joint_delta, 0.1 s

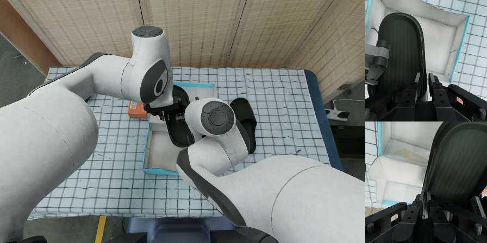R joints -29 2 47 -146 -14 173 154, 526 -66 200, 43 12 -89, -22 98 3, 3. L joints -12 16 -10 -111 -4 116 106, 519 26 208, -21 -3 -98, -16 99 0, 14. Camera 230 -35 861, 38 0 -93, -2 -100 -1

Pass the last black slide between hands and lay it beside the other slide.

R500500499500500500500497 L500499500500504497497512
